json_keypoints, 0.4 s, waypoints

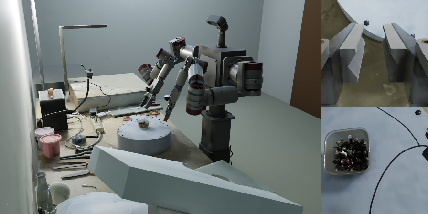R 399 -122 203, 60 14 -79, 1 -99 -17, 82. L 332 112 220, 22 -27 -94, -58 -81 10, 16. Camera 943 1676 895, -32 -88 -34, -94 34 0
{"right": {"points": [326.8, -139.0, 297.5, 398.1, -71.4, 211.6, 399.2, -172.2, 194.1]}, "left": {"points": [305.7, 145.2, 332.2, 321.3, 97.6, 221.6, 342.5, 127.1, 218.0]}}

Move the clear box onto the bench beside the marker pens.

{"right": {"points": [327.3, -134.2, 297.8, 397.9, -66.4, 211.6, 399.5, -167.2, 194.3]}, "left": {"points": [306.0, 145.2, 332.3, 321.5, 97.5, 221.7, 342.9, 127.3, 218.0]}}
